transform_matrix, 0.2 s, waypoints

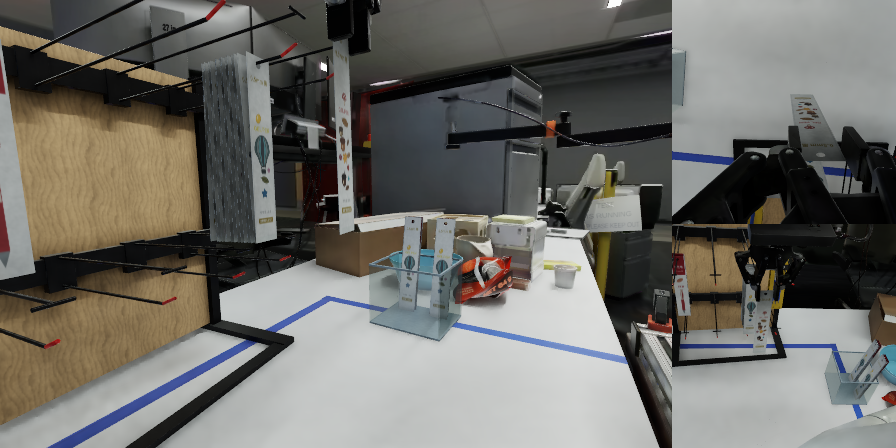R 353 120 395, -3 0 -100, -11 99 1, 33. Camera 191 398 267, 54 -83 -13, -84 -54 -2
matrix: -0.993 -0.113 -0.030 0.353 -0.113 0.994 0.004 0.120 0.029 0.007 -1.000 0.395; gripper: 0.033

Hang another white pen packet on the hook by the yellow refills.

matrix: -0.996 -0.094 -0.005 0.365 -0.094 0.996 0.000 0.130 0.005 0.001 -1.000 0.395; gripper: 0.000
